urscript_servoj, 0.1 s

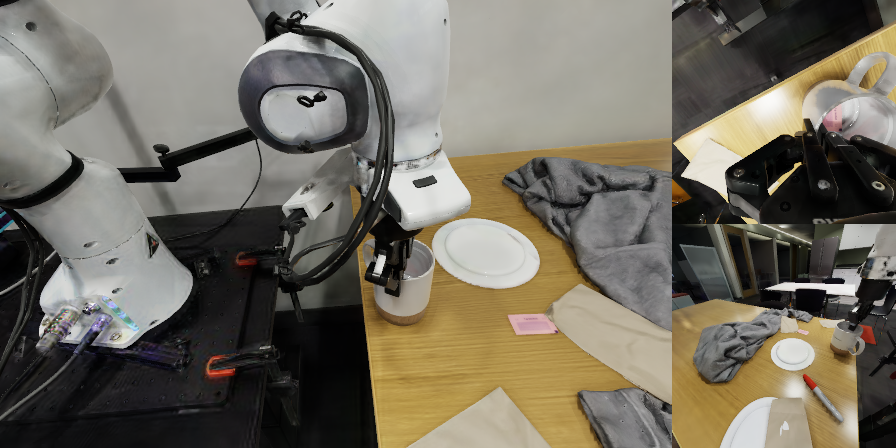R joints -9 3 0 -158 -2 162 22, 391 -61 98, 1 -1 -100, 50 87 0, 8. Camera 327 -358 459, -2 78 -63, 99 -5 -9
servoj([-0.1503, 0.0560, -0.0079, -2.7529, -0.0301, 2.8355, 0.3778])
rq_move(233)

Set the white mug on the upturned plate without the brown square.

servoj([-0.1480, 0.0279, 0.0077, -2.7237, -0.0193, 2.7669, 0.3157])
rq_move(255)
